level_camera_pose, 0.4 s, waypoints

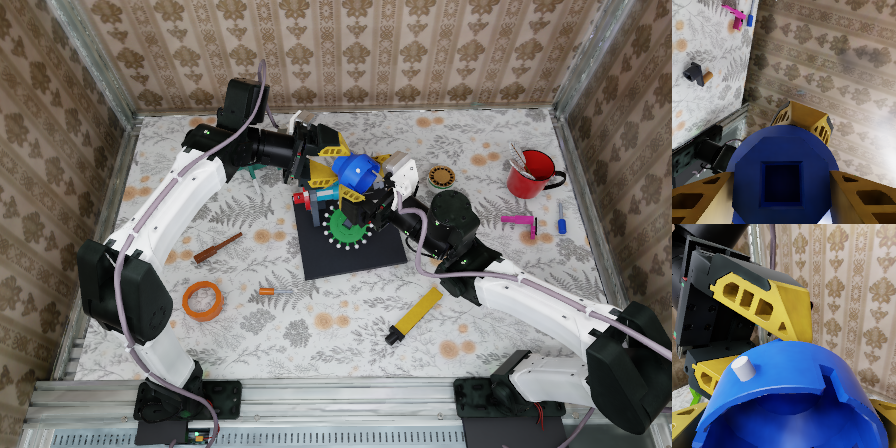R 24 656 469, -72 -4 69, 69 3 73, 72. L -9 650 494, 94 33 -1, 32 -91 27, 44. Camera 965, -2 87 50, 100 2 0
R506664367428496569569503573072 L498662373594533499532409527044

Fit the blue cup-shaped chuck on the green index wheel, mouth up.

R506664367428496569569503573031 L497662373594533499532409527056
